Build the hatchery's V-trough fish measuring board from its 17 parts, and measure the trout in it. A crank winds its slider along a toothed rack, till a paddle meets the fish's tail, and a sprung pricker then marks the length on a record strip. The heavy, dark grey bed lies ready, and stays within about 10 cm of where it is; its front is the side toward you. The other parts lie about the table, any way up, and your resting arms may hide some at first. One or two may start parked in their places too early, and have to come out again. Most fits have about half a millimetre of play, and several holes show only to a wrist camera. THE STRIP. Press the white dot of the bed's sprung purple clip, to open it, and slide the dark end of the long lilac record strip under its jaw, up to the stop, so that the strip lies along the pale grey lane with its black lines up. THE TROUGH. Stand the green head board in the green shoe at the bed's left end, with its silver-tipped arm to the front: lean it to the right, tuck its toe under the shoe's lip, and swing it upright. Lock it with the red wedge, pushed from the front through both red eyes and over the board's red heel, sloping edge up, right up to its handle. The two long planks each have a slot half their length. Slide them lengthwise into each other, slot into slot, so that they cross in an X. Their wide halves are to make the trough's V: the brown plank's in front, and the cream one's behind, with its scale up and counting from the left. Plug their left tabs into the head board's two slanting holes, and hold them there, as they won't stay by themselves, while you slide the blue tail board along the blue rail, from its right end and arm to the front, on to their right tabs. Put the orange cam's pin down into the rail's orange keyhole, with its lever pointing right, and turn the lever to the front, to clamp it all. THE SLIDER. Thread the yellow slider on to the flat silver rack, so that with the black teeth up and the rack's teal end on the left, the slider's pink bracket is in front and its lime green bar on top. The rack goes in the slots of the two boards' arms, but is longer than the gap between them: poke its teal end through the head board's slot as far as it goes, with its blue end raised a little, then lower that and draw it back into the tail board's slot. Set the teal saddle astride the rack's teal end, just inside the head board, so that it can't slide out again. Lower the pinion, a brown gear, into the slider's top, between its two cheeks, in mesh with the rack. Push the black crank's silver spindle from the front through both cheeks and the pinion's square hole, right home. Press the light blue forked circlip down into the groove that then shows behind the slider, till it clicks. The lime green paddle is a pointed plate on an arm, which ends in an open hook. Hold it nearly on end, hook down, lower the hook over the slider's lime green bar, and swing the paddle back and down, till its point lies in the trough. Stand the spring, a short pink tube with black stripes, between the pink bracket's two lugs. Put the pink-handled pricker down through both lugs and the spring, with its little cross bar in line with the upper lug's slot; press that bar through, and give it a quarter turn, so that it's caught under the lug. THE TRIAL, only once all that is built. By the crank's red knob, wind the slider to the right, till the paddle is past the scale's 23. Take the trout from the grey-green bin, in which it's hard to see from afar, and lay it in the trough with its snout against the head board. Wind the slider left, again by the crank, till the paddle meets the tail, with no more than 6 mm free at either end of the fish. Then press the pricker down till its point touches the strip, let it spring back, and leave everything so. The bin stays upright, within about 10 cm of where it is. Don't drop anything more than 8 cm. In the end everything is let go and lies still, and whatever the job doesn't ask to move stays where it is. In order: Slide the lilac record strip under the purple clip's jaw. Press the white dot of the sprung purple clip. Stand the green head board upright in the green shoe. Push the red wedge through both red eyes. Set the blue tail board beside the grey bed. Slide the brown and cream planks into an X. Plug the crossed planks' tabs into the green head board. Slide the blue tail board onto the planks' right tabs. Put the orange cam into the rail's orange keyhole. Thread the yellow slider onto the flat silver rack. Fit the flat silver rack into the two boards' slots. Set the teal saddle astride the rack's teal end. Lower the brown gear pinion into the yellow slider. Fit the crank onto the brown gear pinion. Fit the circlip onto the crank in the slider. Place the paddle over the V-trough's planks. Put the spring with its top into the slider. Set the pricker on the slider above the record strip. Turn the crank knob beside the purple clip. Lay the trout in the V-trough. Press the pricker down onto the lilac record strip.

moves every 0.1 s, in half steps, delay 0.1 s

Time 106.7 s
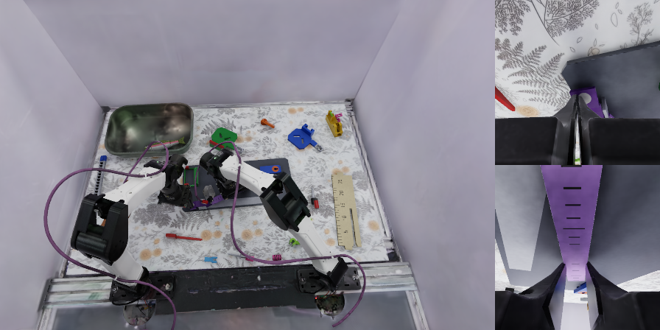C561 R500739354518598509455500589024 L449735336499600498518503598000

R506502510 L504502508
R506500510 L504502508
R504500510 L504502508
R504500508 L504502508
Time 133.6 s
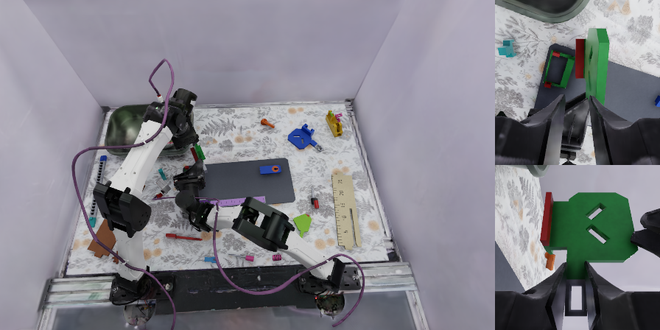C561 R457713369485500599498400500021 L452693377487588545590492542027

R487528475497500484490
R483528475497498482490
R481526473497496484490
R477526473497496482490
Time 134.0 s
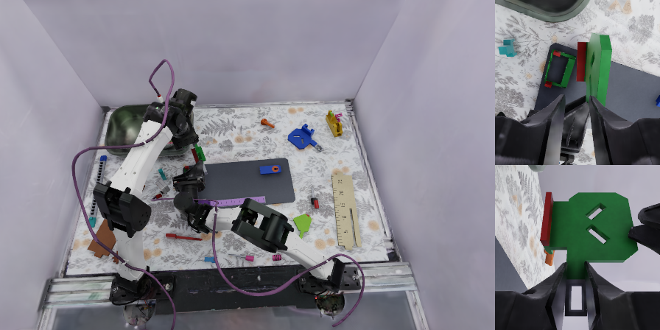C561 R458713367488500599498400499021 L452693376487588545590492542027

R477526475497494482490
R477526477497494482490
R479528481497492482490
R479528481497492482490
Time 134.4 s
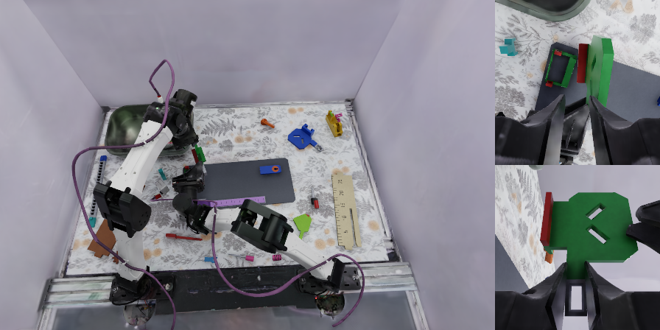C561 R458713367490499599498400499021 L451694376486589544590493542027

R477528481497492482490
R477530481495492482490
R479528483497492484490
R481526483495490484490 L502496504
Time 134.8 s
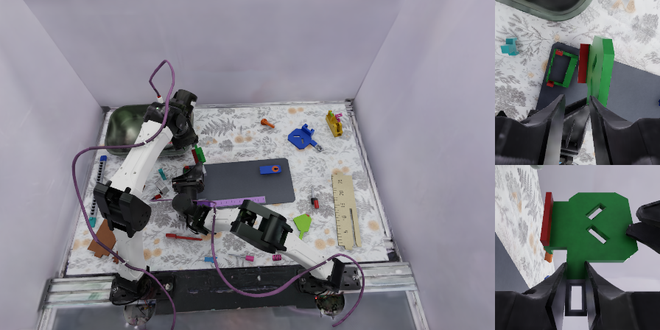C561 R457713366490499600497400499021 L451694376485589544590494543027

R483522487497492486490 L506494506
R484518491496492490490 L508494508504502494500
R488514493496492492490 L512494509504502494500
R488510495498492494490 L514494509504502494500
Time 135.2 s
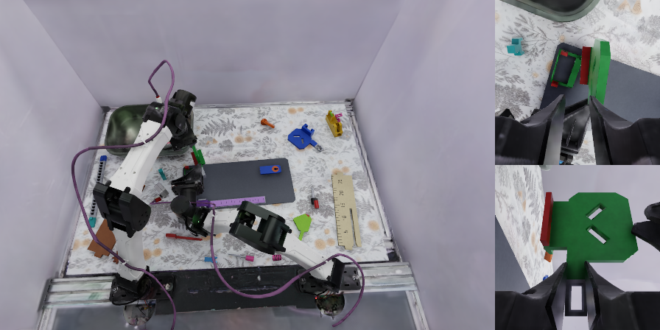C561 R457715365489501599493400500021 L449694376484589543590496544027

R490506496498494496490 L516494507504502494500
R490504496500494498490 L516494507504502494500
R490504496500494498490 L516494507504502494500
R490504496500494498490 L516494507504502494500
R492504498500494500490 L514494507504502494500
R492504498 L514496507504502494500
R492504498 L514496507504502494500
R492504498 L514496507504502494500
R492504498 L514496507504502494500
R492502498 L512496505504502494500
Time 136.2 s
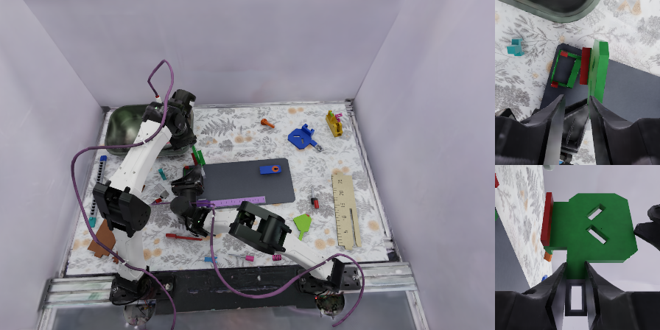C561 R455716364486502599490401501021 L451694377487588545590492543027

R514496505500506504490 L491502488496500506500
R555488533502526508490 L455510474487492517500
R576486554502536510490 L445512469485490519500
R574484547502536510490 L445512467485492519500
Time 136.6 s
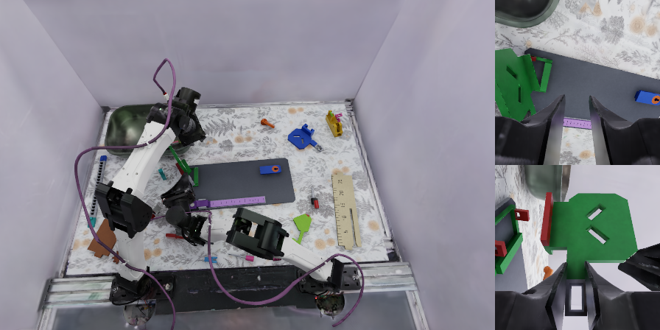C561 R446718359471504596486401500021 L459692380497586551591481538027

R557486525502530510490 L449512470485492519500
R532486497502520510490 L459510472487494515500
R515486485502512508490 L473508475489498512500
R507486484502508506490 L487504481492500508500
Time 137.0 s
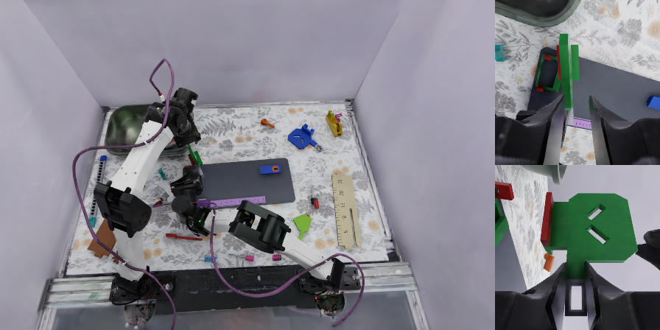C561 R454718366482504598488401501021 L453693378489587547590488542027

R505486488502506504490 L495502486494500504500
R502486496 L498498494
R504486502 L502496500
R502486504 L506494504
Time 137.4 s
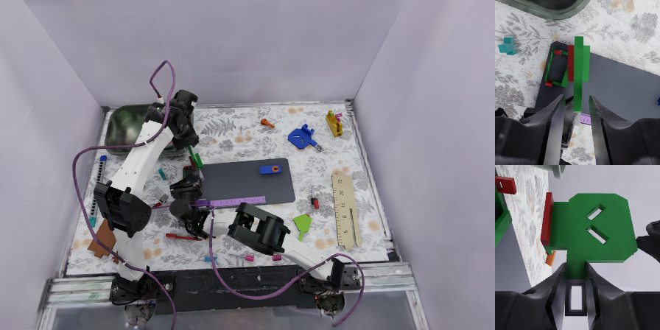C561 R455718364485503599488401501021 L452694376486589543590493543027

R500486504 L506494506
R498486502 L506494506
R496488502 L506494506
R496488502 L506494506
R496490502 L506496504
